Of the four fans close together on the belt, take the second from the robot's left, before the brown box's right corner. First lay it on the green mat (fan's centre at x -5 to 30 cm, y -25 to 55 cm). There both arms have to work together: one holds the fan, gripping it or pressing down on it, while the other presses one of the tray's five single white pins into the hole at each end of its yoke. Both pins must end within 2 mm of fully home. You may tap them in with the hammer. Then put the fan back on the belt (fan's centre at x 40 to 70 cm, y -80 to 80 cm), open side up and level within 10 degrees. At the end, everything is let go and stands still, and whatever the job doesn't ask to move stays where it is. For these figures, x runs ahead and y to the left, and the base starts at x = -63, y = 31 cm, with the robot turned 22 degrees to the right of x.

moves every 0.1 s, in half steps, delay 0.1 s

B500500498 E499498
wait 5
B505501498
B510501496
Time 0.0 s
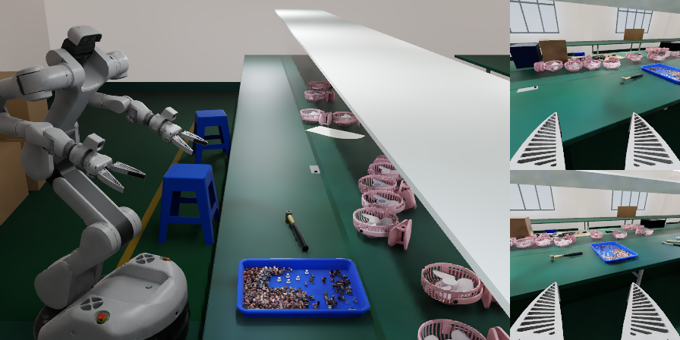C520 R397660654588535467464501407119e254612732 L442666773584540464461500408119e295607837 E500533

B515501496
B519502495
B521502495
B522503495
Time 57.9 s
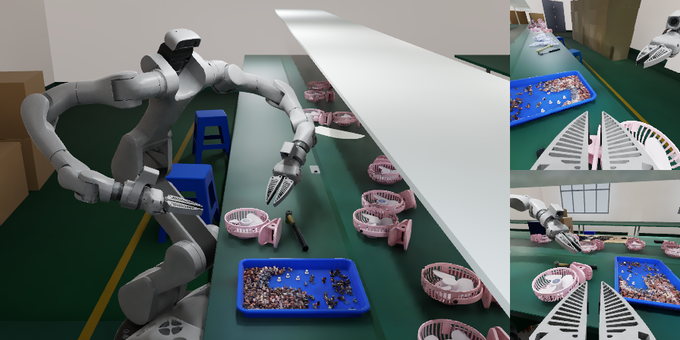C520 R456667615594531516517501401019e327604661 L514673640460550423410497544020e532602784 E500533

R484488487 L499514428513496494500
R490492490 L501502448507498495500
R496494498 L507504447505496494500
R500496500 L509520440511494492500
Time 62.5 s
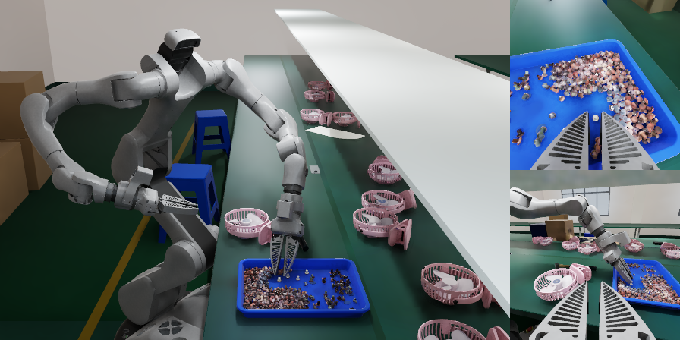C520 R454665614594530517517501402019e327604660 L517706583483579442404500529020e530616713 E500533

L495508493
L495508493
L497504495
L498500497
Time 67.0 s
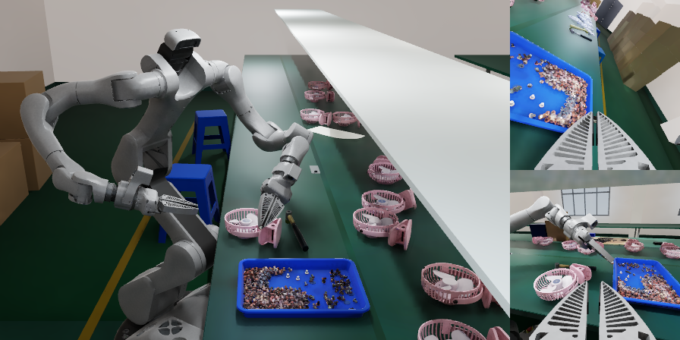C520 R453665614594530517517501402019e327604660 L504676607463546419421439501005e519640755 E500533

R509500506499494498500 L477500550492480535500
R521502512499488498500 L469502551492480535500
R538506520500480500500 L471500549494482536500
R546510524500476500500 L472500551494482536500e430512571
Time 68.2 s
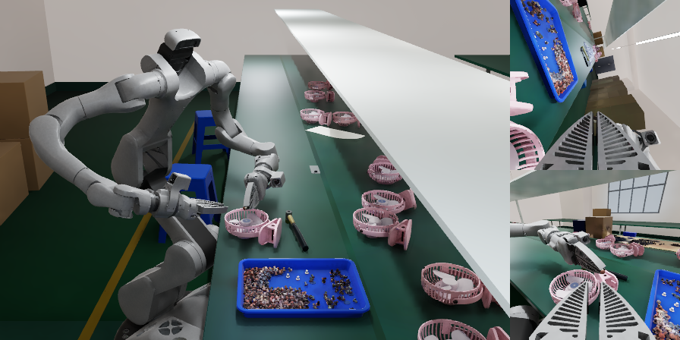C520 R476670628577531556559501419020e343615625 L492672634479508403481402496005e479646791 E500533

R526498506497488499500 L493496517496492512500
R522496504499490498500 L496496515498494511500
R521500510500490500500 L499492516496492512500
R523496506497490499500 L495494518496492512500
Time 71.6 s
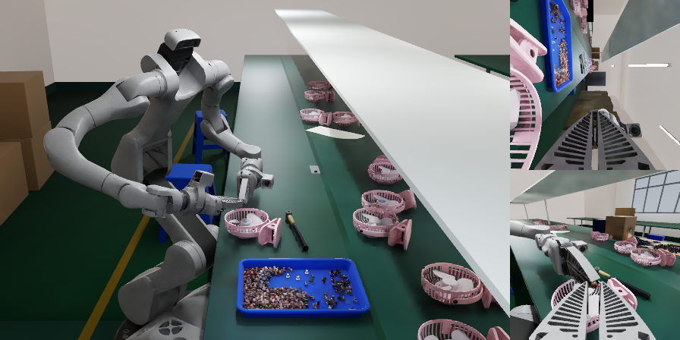C520 R486671640566532568572500430020e354622616 L488670642488500401500400500005e465643798 E500533

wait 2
R500502500500500500495
R500502500500500500495
R500500500500500500492
R502500499500500500494
R500500500500500500495
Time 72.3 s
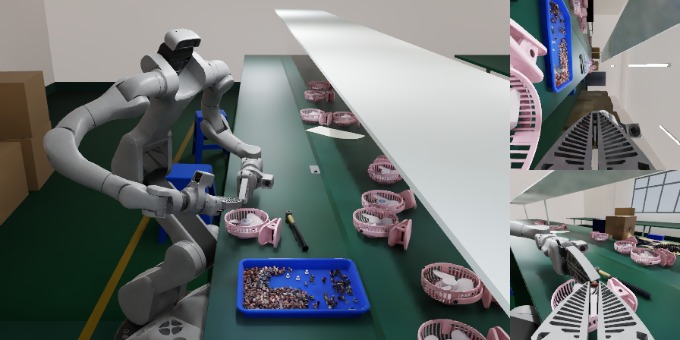C520 R486671641566532568572500430012e354622616 L488670642488500401500400500005e465643798 E500533

R498500501500500500495
R498500501500500500495
R498500501500500500495
R500500500500500500506
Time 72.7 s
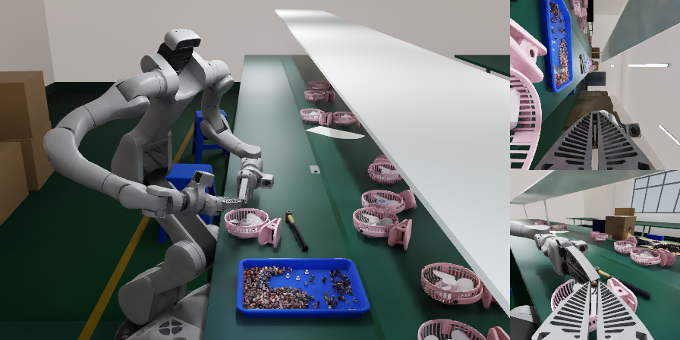C520 R486671641566532568571500430011e354622616 L488670642488500401500400500005e465643798 E500533

hold
hold
hold
R500500500500500500514
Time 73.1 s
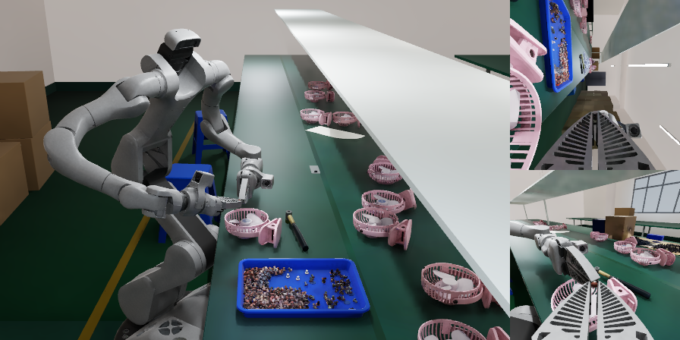C520 R486671641566532568571500430011e354622616 L488670642488500401500400500005e465643798 E500533

R500500500500500500511
R500500500500500500505
hold
hold
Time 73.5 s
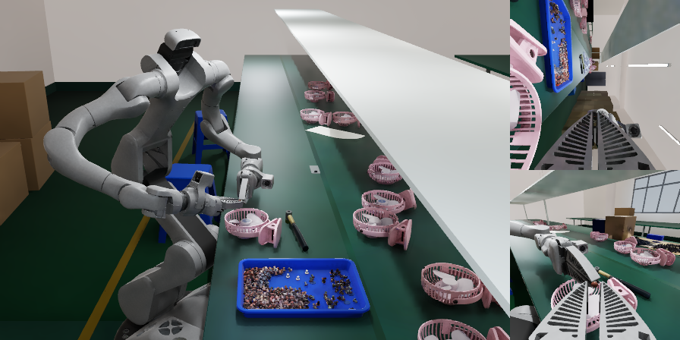C520 R486671641566532568571500430021e354622616 L488670642488500401500400500005e465643798 E500533

hold
hold
hold
R499500498
R498500497
R498498497
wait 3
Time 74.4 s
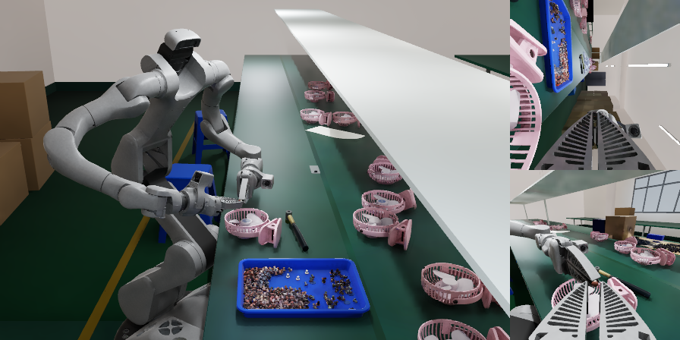C520 R486672640566532568571500430021e354622616 L488670642488500401500400500005e465643798 E500533

hold
R502500499
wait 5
R503498501500500500495
R503498501500500500495
R500500500500500500492
R500500500500500500493
R500500500500500500495
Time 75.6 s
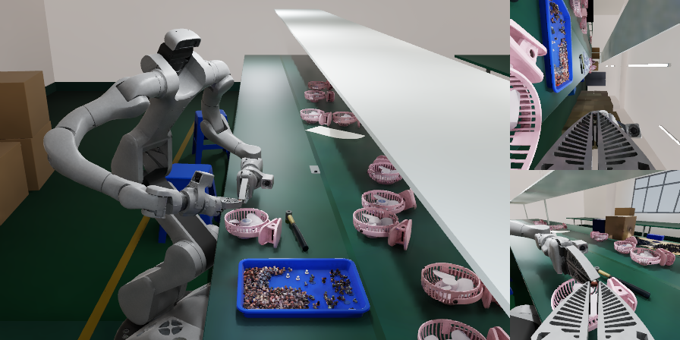C520 R486671640566532568572500430012e354622616 L488670642488500401500400500005e465643798 E500533

R500500500500500500495
R500500500500500500495
R500500500500500500495
R500500500500500500506
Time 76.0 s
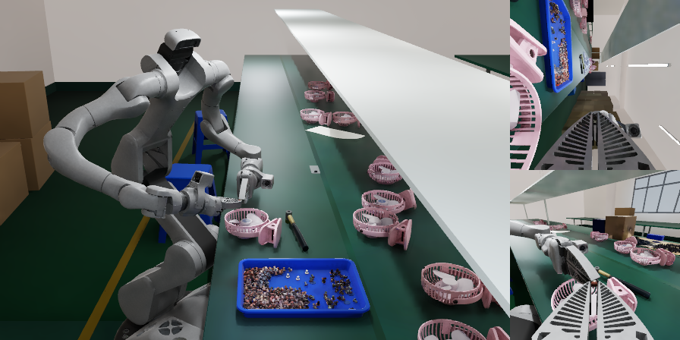C520 R486671640566532568572500430010e354622616 L488670642488500401500400500005e465643798 E500533

hold
hold
hold
L500500500501500502514
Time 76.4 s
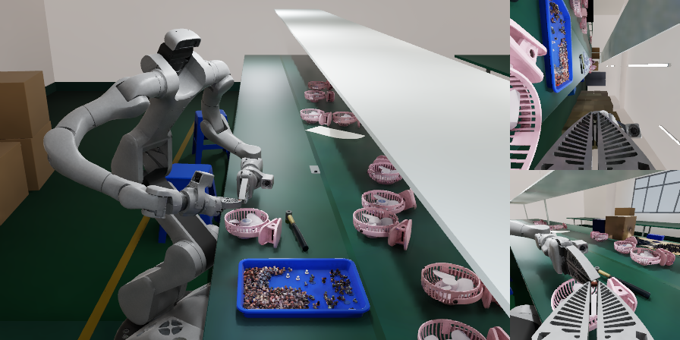C520 R486671640566532568572500430010e354622616 L488670642488500401500400500005e465643798 E500533

L500500500501500502512
L498500501500500500507
hold
hold
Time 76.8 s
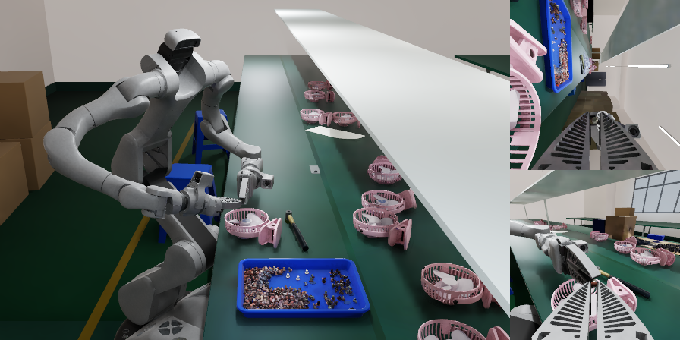C520 R486672640566532568572500430010e354622616 L488670642489500401501400500015e465642798 E500533

hold
L512502514
L525504526502500496500
L528508534508498487500
L526512538511498478500
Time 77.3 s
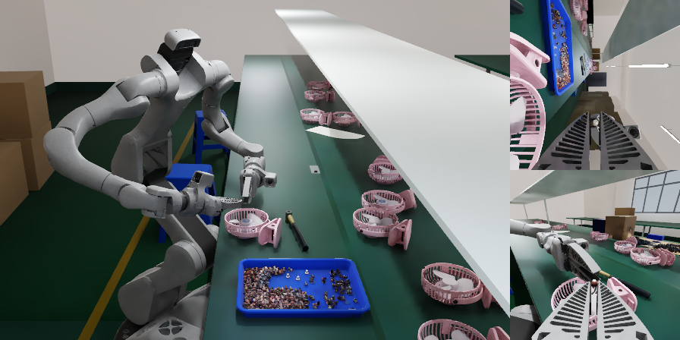C520 R486672640566532568572500430010e354622616 L493671646489503401496400498015e465640801 E500533

R497502499 L518514533514498471500
R494504499498498501500 L515514529516498467500
R489506498499496503500 L512516524518498466500
R486508497499494503500 L510514522518498466500
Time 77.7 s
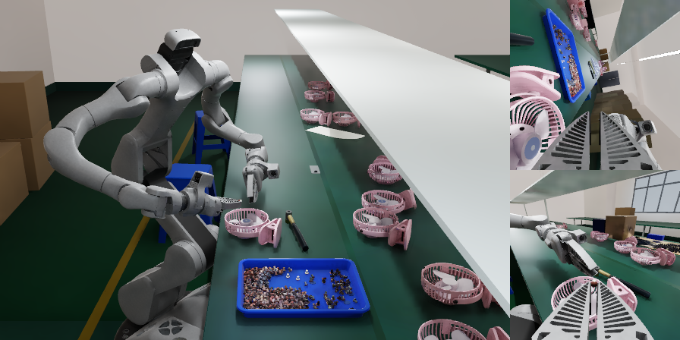C520 R485672640565533568572500431010e354622615 L496674652493516402473405486015e465634807 E500533

R485508496498492501500 L510514522516498467500
R485508496498492501500 L510514522516498467500
R482510495498492501500 L512514521516496467500
R479514495498492501500 L511512519516496467500
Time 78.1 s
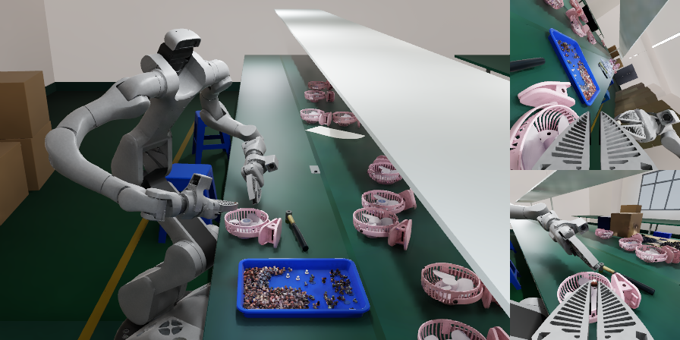C520 R482674639561534571576500435010e356622614 L499678656500529404451417474015e462629811 E500533

R480518492498492501500 L509510520516498467500
R480522492497492499500 L510510522516498467500
R482524491496492501500 L510512522516498467500
R483526490498492501500e514500488 L508512519516498467500
